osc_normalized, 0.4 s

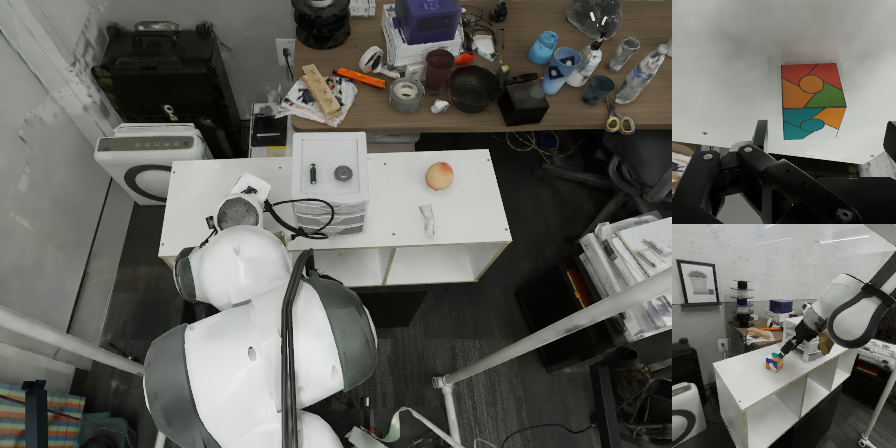R 629 218 394, 49 21 -85, -36 93 3, 86. Camera 128 -20 1315, 46 0 -89, 0 -100 0

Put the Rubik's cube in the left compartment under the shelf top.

[0.046, 0.045, -0.025, 0.001, -0.007, 0.010, -0.94]
